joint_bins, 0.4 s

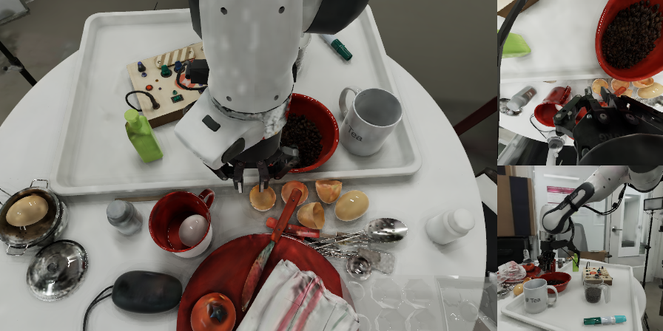R joints -9 72 11 -59 -15 136 3, 785 -30 67, 11 0 -99, 0 100 0, 29. Camera 994 -33 546, -45 0 -89, 1 100 0

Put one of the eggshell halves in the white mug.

131 143 127 146 128 124 127 86
